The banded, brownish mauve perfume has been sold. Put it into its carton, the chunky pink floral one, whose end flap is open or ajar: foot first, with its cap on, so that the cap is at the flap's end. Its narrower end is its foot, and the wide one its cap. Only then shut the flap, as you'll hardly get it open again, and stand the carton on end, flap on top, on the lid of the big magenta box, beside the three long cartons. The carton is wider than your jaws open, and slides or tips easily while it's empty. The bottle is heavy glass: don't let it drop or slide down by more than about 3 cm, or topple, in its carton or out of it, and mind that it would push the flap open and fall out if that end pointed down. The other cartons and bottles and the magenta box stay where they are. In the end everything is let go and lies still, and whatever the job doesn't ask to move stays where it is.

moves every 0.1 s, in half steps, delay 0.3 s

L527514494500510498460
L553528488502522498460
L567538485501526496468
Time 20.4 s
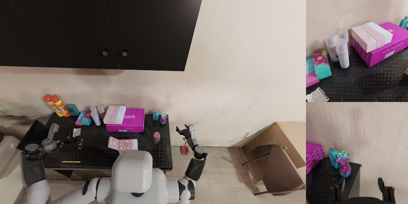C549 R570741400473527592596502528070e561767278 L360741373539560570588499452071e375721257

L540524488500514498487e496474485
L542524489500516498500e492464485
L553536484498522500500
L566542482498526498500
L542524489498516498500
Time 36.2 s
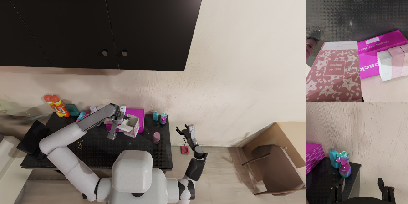C549 R570741400473527592596502528070e561767278 L461708393511588547405496530003e388662321

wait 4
L495512528
L491522555498500498499
L489530567496498497499
L495518542e519486509
L496518540496498497499e521482509
L486518559
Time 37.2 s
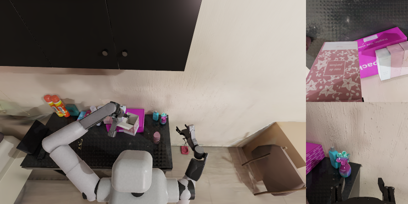C549 R570741400473527592596502528070e561767278 L459712402511588547404496529003e390663324

L484528570
L495522542
L495518542498496498499
L495520558
L491528567496498497499
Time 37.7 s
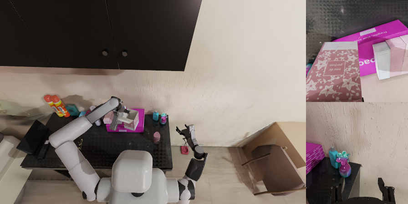C549 R570741400473527592596502528070e561767278 L458717414511588545404497528003e396664330

L495520542e525502520
L495520544e527500519
L489520557500496500499
L486528559
L494520539
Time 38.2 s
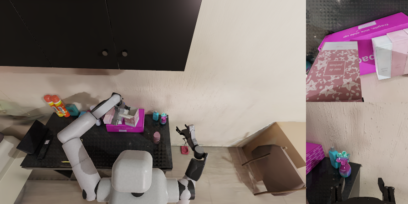C549 R570741400473527592596502528070e561767278 L456722427512589545404499528003e401668336

L497522528
L500524524e522500512
L499526520e523496510
L493516519500498502499
L494514511
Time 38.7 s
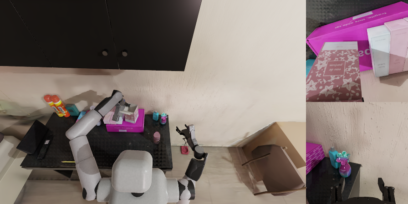C549 R570741400473527592596502528070e561767278 L455728437512589544404500526003e407671341

L498518502
L498516500
L498514500e507486497
L498514502e509482497
L496510501
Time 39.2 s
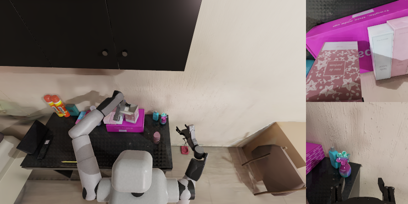C549 R570741400473527592596502528070e561767278 L454731439511589544403500526003e410671342

L498510500
L500508500
L498504500
hold
hold
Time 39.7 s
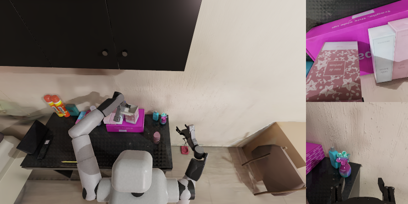C549 R570741400473527592596502528070e561767278 L454734439511589544403500526003e410669342

hold
L498502502500500500525
L500502500500500500525
L500502500498500500519
hold
hold
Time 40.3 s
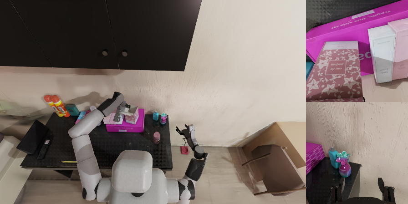C549 R570741400473527592596502528070e561767278 L454734439511589544403499526023e410669342

hold
hold
L500476502
L497452504
L486434510
L476436512
